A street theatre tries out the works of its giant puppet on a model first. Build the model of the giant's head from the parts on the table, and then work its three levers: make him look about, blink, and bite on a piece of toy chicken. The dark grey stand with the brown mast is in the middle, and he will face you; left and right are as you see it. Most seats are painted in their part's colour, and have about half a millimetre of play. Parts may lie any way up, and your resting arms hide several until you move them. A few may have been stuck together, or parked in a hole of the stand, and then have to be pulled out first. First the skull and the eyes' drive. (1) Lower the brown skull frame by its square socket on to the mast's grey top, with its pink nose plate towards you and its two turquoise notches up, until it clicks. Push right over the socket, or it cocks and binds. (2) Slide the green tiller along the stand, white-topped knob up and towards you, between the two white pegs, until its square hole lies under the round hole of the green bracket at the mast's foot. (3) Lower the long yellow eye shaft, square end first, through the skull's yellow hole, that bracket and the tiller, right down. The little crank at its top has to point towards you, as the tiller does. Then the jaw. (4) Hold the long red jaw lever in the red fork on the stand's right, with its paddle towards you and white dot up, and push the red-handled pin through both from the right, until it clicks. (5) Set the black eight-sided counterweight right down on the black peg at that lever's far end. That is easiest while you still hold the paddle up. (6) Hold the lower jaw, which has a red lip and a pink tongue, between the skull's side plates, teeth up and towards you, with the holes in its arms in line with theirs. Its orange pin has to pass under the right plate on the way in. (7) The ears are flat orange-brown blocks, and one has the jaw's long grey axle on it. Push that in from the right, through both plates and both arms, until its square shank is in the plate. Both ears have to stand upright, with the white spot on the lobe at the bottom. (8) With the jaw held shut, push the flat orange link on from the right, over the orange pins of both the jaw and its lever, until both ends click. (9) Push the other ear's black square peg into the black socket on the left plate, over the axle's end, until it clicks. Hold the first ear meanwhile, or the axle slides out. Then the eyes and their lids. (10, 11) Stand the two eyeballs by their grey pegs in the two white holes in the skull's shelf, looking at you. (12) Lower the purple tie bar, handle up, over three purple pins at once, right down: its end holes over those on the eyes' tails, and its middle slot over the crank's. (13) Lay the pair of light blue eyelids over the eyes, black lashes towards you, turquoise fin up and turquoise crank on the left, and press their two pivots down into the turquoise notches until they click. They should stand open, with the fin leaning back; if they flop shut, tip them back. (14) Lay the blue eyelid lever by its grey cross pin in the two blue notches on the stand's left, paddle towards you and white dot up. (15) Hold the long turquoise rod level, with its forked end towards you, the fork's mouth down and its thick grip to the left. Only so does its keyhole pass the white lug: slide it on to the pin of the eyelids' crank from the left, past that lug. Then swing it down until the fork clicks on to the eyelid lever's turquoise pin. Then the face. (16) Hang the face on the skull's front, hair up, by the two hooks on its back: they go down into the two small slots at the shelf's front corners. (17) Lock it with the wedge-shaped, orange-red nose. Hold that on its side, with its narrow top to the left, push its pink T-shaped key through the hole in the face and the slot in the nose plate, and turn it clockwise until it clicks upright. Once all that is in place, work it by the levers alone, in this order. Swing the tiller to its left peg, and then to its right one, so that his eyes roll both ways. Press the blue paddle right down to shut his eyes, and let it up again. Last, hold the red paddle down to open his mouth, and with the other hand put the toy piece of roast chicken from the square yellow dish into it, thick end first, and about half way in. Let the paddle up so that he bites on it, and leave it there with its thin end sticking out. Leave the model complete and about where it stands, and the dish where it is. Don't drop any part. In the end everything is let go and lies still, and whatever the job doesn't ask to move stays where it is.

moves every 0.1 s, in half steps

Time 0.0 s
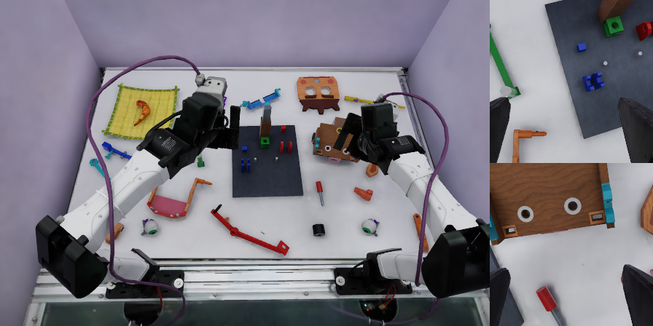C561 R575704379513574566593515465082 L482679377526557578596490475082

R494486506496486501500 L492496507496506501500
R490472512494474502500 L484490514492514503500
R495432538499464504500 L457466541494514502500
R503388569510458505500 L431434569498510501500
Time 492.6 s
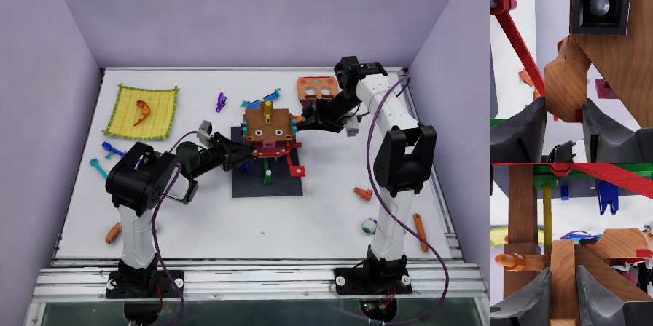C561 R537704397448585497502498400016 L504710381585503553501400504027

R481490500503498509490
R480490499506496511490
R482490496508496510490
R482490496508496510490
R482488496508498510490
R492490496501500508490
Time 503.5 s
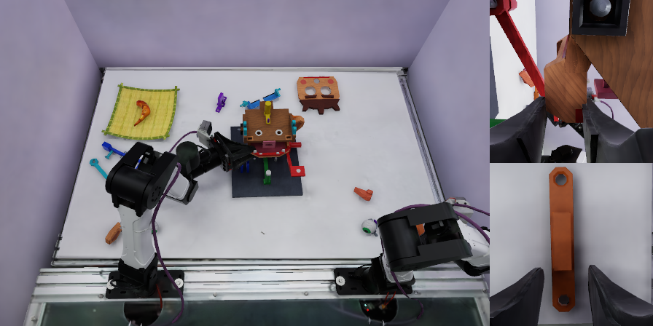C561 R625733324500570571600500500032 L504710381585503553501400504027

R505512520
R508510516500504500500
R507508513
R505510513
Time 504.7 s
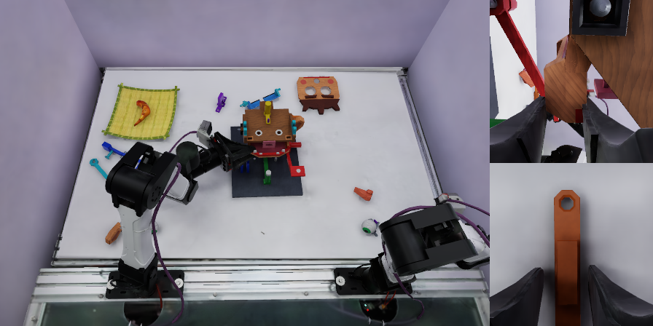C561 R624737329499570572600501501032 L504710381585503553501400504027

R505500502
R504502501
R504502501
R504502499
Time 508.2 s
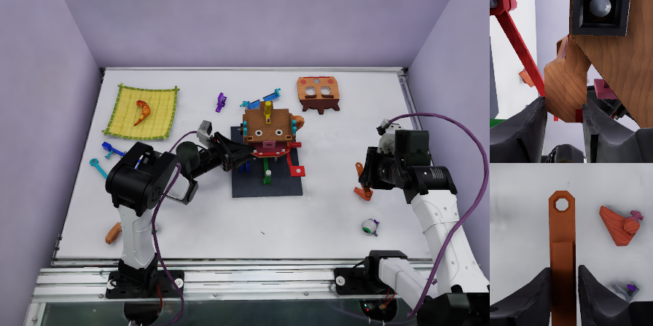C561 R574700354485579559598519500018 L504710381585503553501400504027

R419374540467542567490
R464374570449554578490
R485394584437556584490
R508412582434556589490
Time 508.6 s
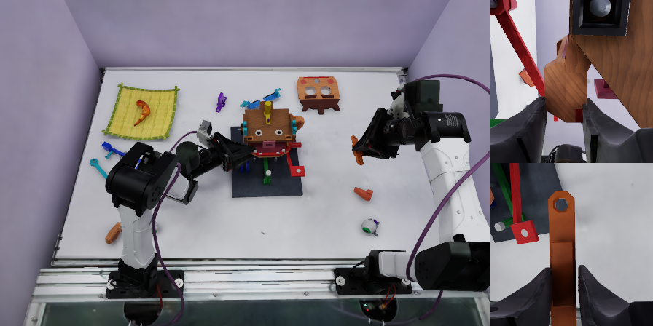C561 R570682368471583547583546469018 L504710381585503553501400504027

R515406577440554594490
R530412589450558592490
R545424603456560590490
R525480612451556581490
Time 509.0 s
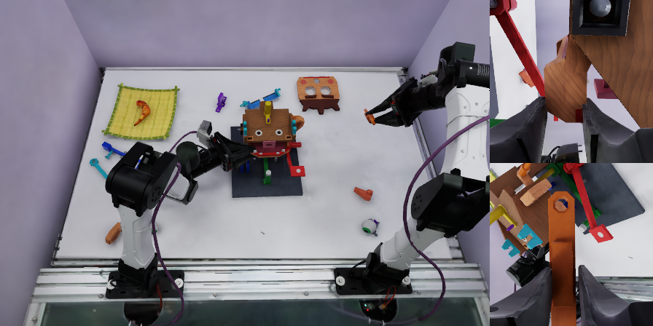C561 R578672386452578540546561435018 L504710381585503553501400504027

R500526619444548575490
R454574604439536562490
R426594595440528551490
R402602576444522539490
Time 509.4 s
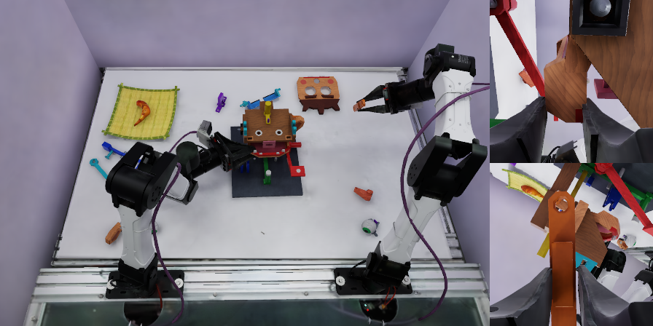C561 R574685401438574526517544412018 L504710381585503553501400504027

R395604568449520531490
R396618552449518525490
R398632541447518519490
R403630526450516514490
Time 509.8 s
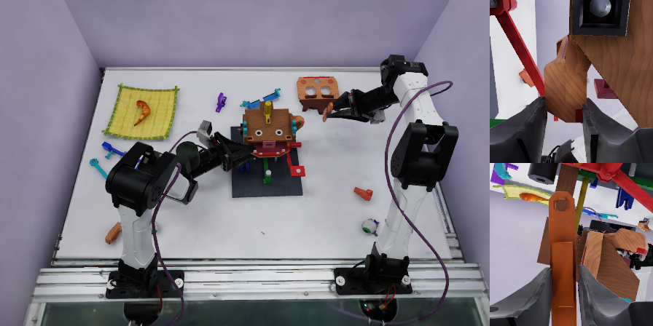C561 R557703407433573509508520402018 L504710381585503553501400504027

R409622518455514510490
R429590510465510508490
R450568507475510507490
R474540505483508506490
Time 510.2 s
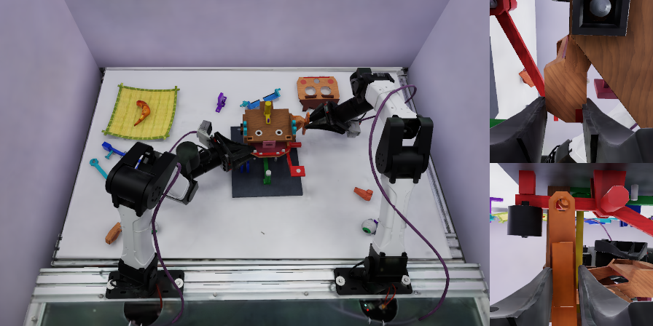C561 R546717407432573499506504400018 L504710381585503553501400504027

R488520502491506505490
R497510503494504506490
R499508503496504506490
R498508501496504506490
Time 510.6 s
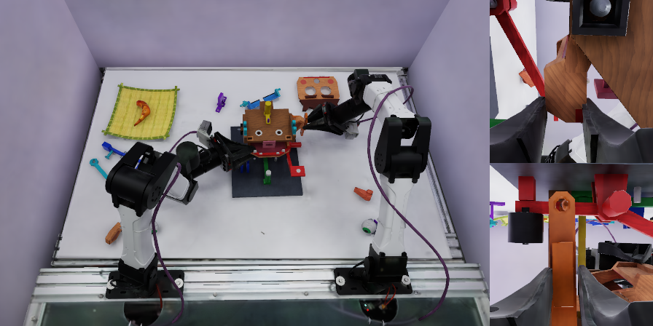C561 R545718408432573499504502400018 L504710381585503553501400504027

R498508501496502506490
R497508499496502506490
R500506500
R500504500
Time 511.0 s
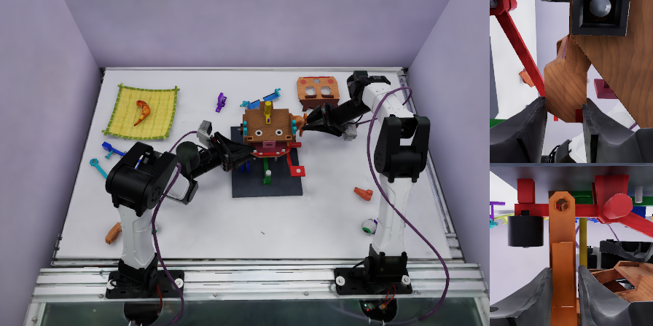C561 R544719408430571498503501400018 L504710381585503553501400504027

hold
hold
hold
hold
hold
hold
L499500498
L497500499
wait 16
R496500499
R492498501
R485498501
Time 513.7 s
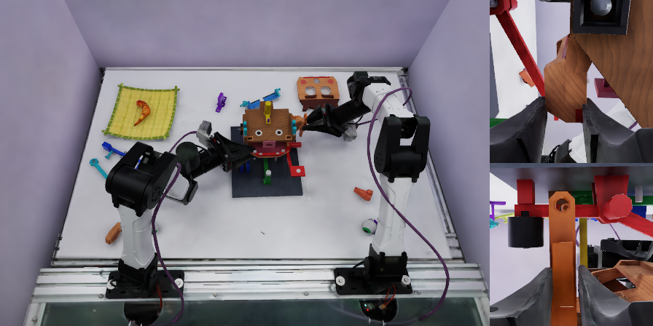C561 R544719408430571498503500400018 L504710381585503553501400504027

R481498500
R478498499
R477498500
R472494499
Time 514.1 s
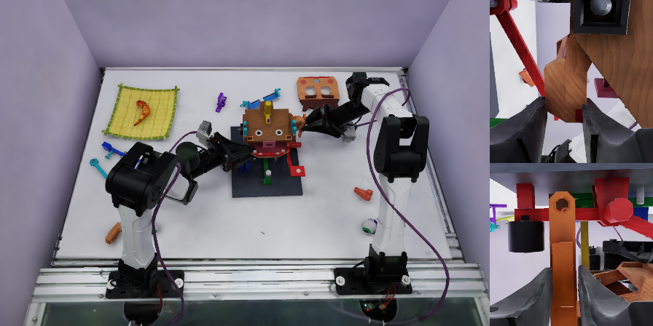C561 R544720408430571498501499400018 L504710381585503553501400504027

R472490499
R478490499
R485488499
R487486500504498501490
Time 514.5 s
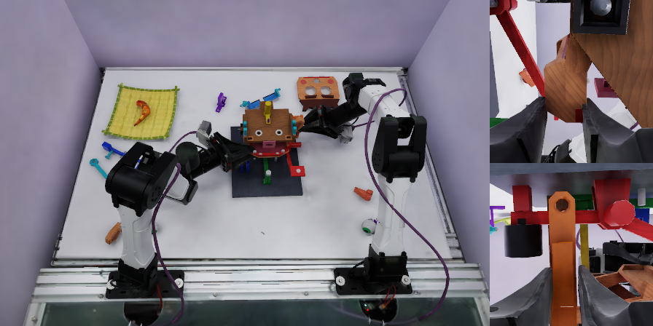C561 R542721408430571497501498400018 L504710381585503553501400504027

R487484500506496500490
R487484500506496500490
R487484500506496500490
R490484501506496500490
R490484501504498501490
R490486501
R492486501
R492486501
R494486500
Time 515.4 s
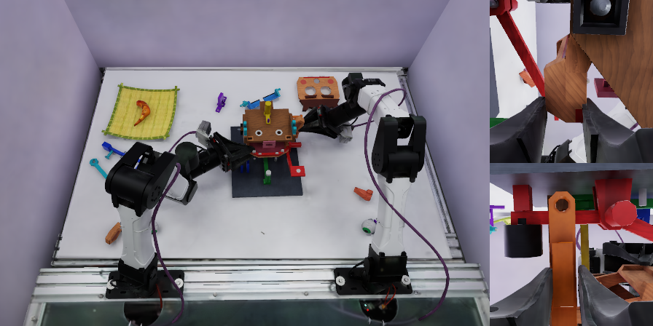C561 R541721408430571498502498400018 L503710381585503553501400504027

R494486500
R500500500500500500490
hold
hold
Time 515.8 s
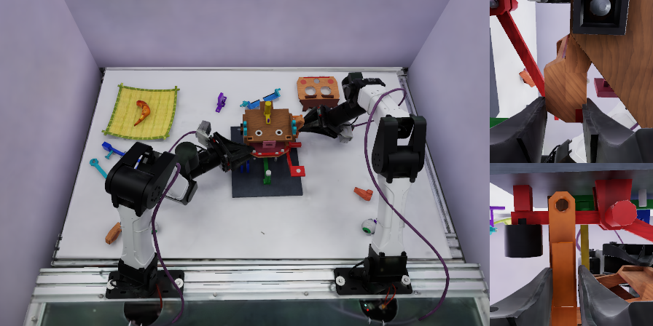C561 R541721408430571498502499400018 L503710381585503553501400504027

hold
R506498498
R509496497501498502490
R511494496
R516490496
R520486497503498503490
R520486497
R518488498
R519490500
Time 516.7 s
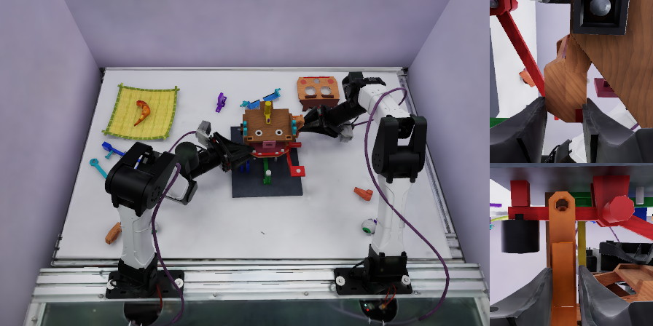C561 R541720407430571498503500400018 L503710381585503553501400504027

R519492500
R519494500
R520494501
R517496500
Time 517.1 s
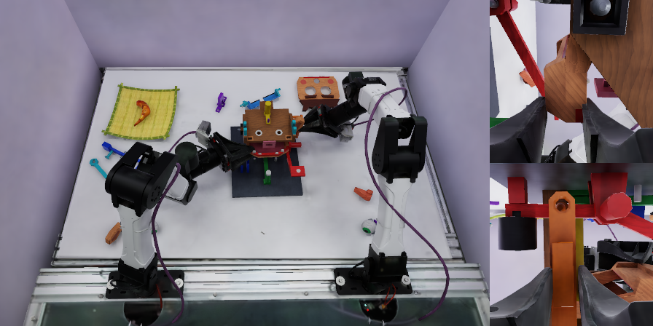C561 R541719407430571497504500400018 L503710381585503553501400504027

R513496502
R514498503
R510500503
R505500502
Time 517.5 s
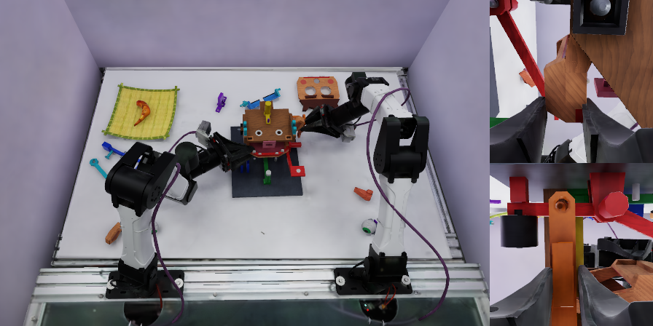C561 R543719407429570497504500400018 L503710381585503553501400504027

hold
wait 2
R495500504
R489498506
R485500505
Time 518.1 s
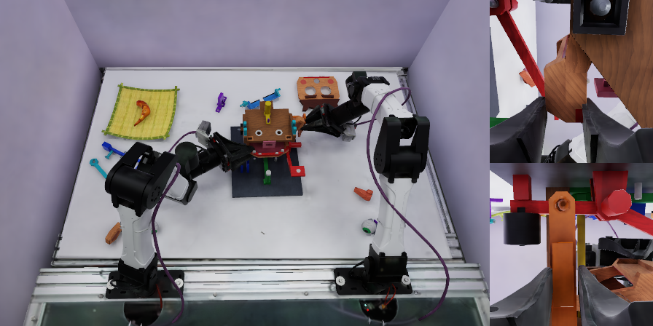C561 R543718407429570498503501400018 L503710381585503553501400504027

R480502503
R478506499
R474506499
R478506497
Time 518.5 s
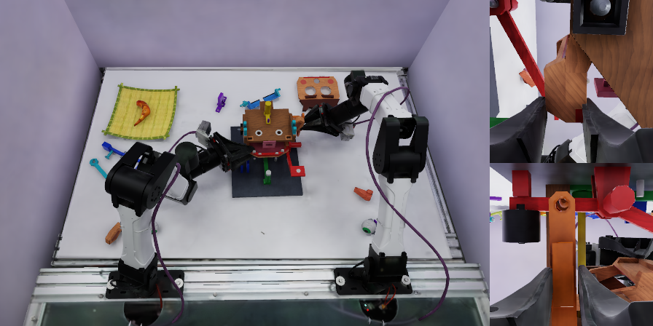C561 R542718407429570498504501400018 L503710381585503553501400504027

R483506500
R489508500
R489510500
R491510499
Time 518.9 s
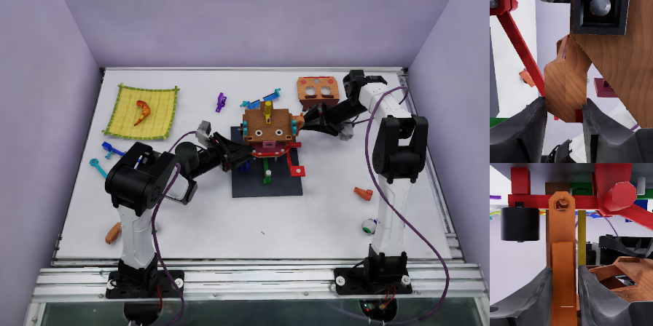C561 R541718407429570498504501400018 L503710381585503553501400504027

R490510497
R490510497
R490510497
R492510496
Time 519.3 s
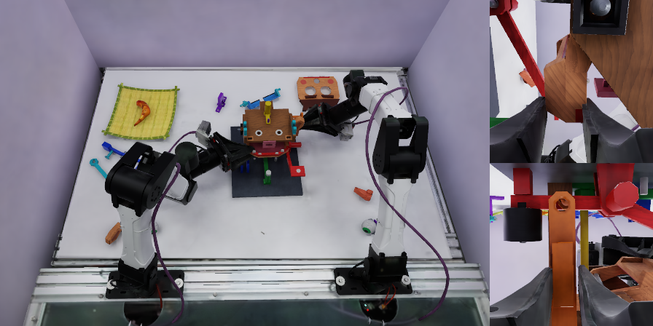C561 R541718408429570499502501400018 L503710381585503553501400504027

R492508496
R492508496
R492506494
R500500500500500500490
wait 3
R494500496498498501490
R487500492499494503490
R481498490497494503490
R475494490498492505490
R473494489500492506490
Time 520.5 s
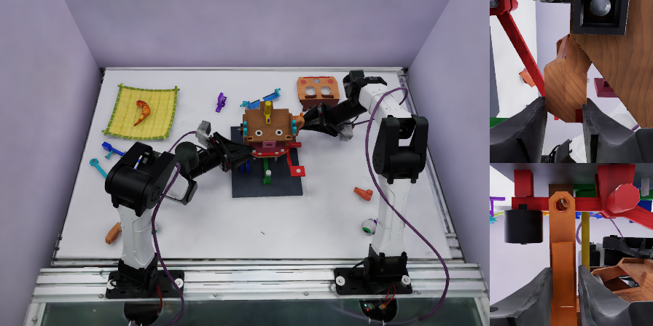C561 R541718408429570499502501400018 L503710381585503553501400504027

R471492489498492507490
R471492489498492507490
R471492489498492507490
R475494490499494504490
R480498492499494503490
R483498493
R487502494498496501490
R492504496499496498490
R495504498
R495504498
R495504498
R494504496
R494504496
R492504496
R495504498
R495504498
R495504498
R501504496
R507502495
R511502496
R513502495
R518504496
R524506496
